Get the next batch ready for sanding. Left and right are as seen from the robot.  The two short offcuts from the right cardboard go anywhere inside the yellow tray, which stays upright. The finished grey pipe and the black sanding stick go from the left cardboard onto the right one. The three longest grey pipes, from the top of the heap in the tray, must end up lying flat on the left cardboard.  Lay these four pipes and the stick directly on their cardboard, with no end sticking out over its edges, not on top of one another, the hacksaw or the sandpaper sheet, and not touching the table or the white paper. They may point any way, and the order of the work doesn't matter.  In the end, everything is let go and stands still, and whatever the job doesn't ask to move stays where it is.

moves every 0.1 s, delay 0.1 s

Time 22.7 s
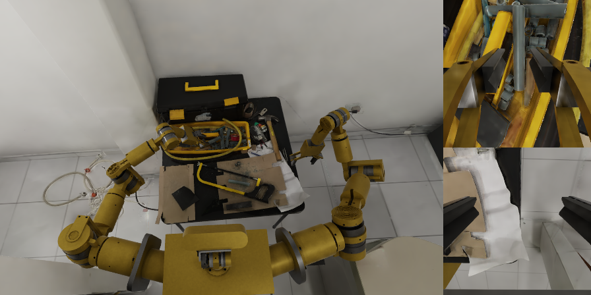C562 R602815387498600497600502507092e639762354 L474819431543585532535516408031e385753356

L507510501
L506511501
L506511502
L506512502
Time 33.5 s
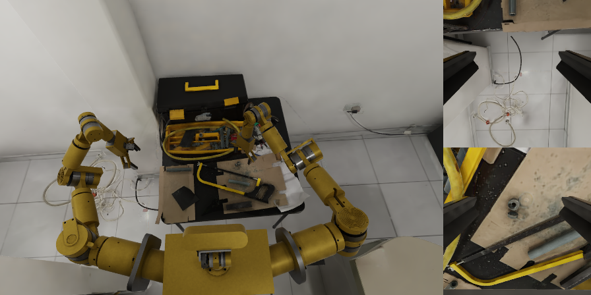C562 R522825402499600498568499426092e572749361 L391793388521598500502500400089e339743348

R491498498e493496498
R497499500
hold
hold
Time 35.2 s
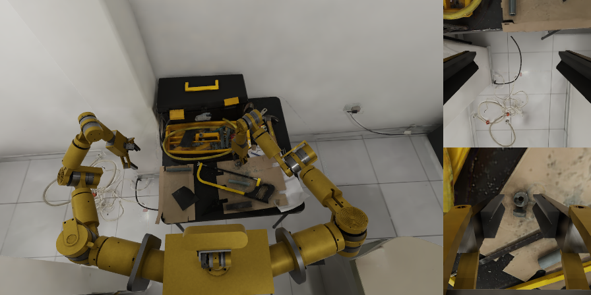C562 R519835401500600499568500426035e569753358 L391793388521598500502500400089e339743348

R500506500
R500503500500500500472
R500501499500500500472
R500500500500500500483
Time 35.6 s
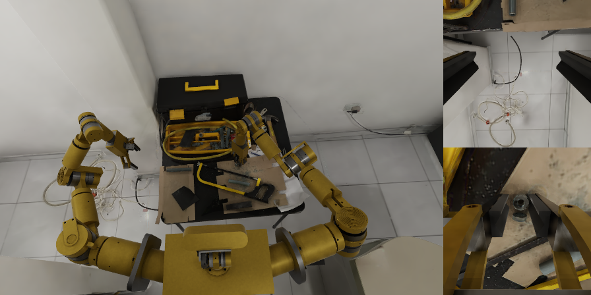C562 R520837401500600499567499426012e569753358 L391793388521598500502500400089e339743348

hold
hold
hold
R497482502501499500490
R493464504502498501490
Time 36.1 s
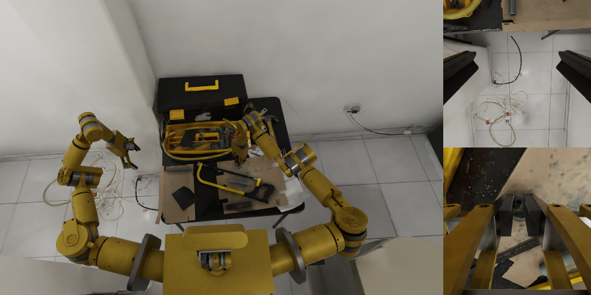C562 R521835401501600499568498426012e568751358 L391793388521598500502500400089e339743348

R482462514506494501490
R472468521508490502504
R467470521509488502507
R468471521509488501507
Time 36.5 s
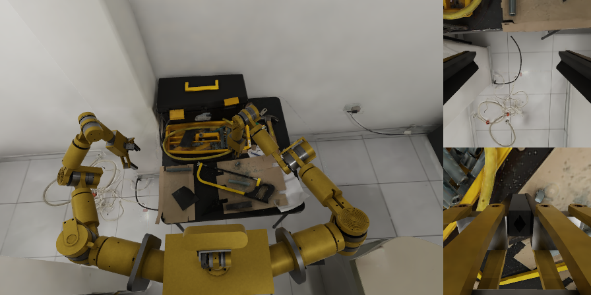C562 R510821408497600509576508436005e564744358 L391793388521598500502500400089e339743348

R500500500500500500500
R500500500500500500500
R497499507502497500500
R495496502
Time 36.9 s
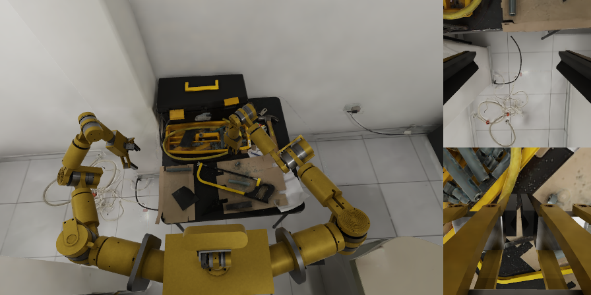C562 R507819411497599513579510440005e562741358 L391793388521598500502500400089e339743348

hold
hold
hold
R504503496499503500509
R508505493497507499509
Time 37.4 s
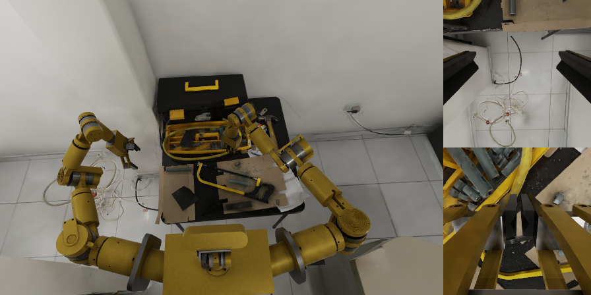C562 R507819410497599512578510439006e561740358 L391793388521598500502500400089e339743348

R511507493497508499506
R510506492497508500500
R507505495498505500500
R506505496499505500510
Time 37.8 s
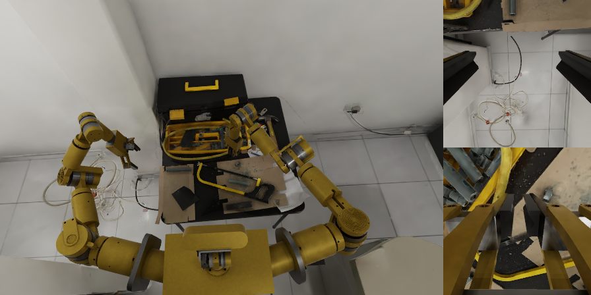C562 R511821407499600508572507431012e563743358 L391793388521598500502500400089e339743348

R507505495498506500510
R508506495498506500507
R506505495498505500500
R506505495498504500500
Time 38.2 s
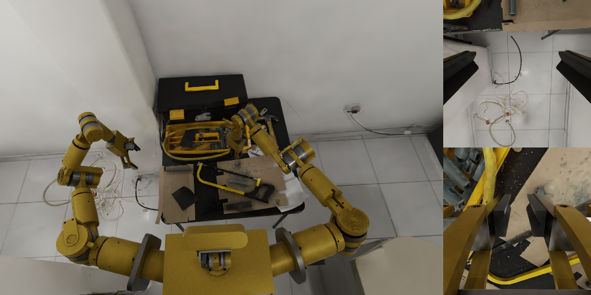C562 R514823405499600506566505425020e564745358 L391793388521598500502500400089e339743348

R506504496498505500500
R505503498499504500500
R504503498499503500510
R504503497499503500510
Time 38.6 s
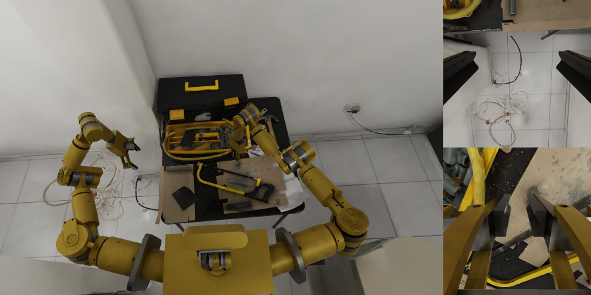C562 R516824404500600504561503421023e565747358 L391793388521598500502500400089e339743348

R503503497499503500507
R503503498499503500500
R503502498
R503502498499502500500
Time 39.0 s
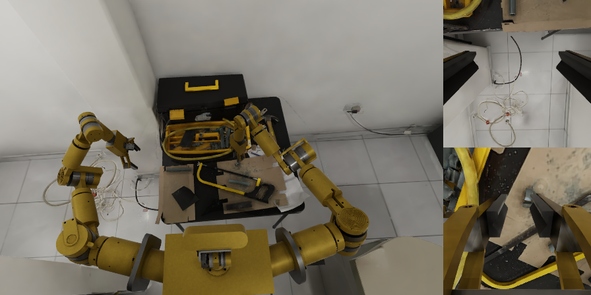C562 R517825403500600503558502419028e566748358 L391793388521598500502500400089e339743348

R503502498
R502501498500502500500
R502502499
R502502499499502500500
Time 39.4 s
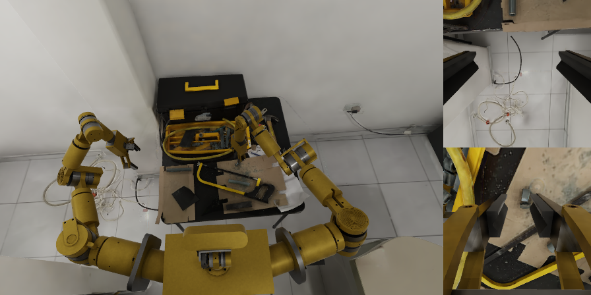C562 R518826402500600502556502417028e567749359 L391793388521598500502500400089e339743348

R502501498
R502501499
R502501499500501500500
R502501499499502500500
